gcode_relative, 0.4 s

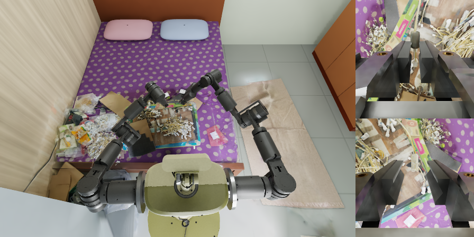R 616 -14 246, 32 34 -89, 91 -36 19, 29. L 606 102 217, 31 -16 -94, -82 -54 -18, 9. Camera -135 26 1299, 50 -1 -87, -3 -100 -1

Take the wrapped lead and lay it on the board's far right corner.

T1 G91 G1 X7.0 Y8.8 Z-21.7 A-0.1 B0.3 C0.0 S2.4
T2 G91 G1 X0.0 Y0.0 Z0.0 A0.0 B0.0 C0.0 S2.5
